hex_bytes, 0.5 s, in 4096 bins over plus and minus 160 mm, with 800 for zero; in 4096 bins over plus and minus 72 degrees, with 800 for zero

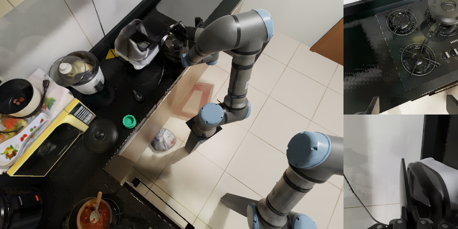R -12 833 816, -89 19 40, 18 98 -8, 10. L 262 669 -449, -41 89 -22, -56 -5 83, 88. Camera 1072, 0 94 33, 100 0 0

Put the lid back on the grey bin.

772920A718067D97F8FF9800800800800800800000
